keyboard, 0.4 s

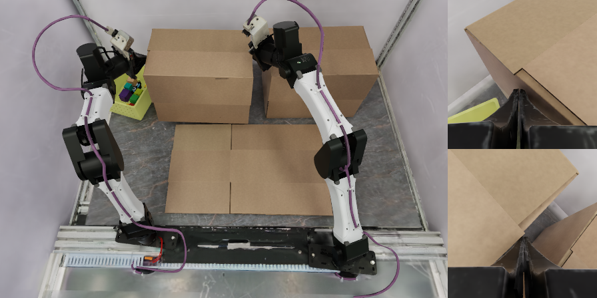R 69 709 719, -54 41 73, 70 -25 67, 0. L -290 714 729, 65 13 75, 74 13 -66, 0. Camera 977, -4 88 47, 100 4 0

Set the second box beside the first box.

R> d5 f8 w15 i1 e2 L> a2 f5 w13
